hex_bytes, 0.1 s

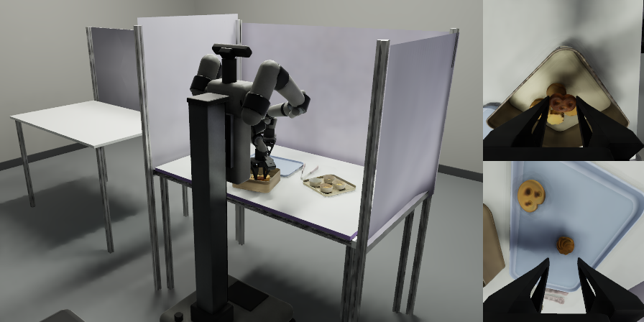R 139 751 2176, 0 100 0, 20 0 98, 48. L 86 774 1900, -2 100 0, -91 -2 -42, 44. Base. Camera 819, 0 34 94, 100 0 0

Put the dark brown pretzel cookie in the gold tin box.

8017F881B80F80180977F80180B823800800800886800800800
